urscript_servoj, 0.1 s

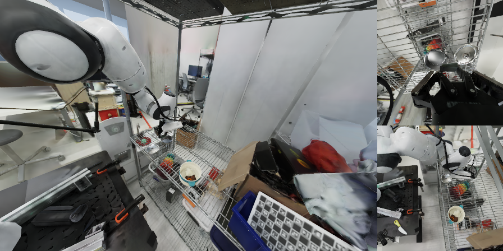R joints -10 47 24 -98 -5 145 -74, 660 181 93, 2 24 -97, -100 9 0, 48. Camera 302 -380 576, 65 57 -50, 70 -70 11
servoj([-0.1693, 0.8230, 0.4153, -1.7152, -0.0906, 2.5350, -1.2941])
rq_move(116)

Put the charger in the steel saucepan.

servoj([-0.0872, 0.8923, 0.3557, -1.5205, -0.1075, 2.4378, -1.1896])
rq_move(229)
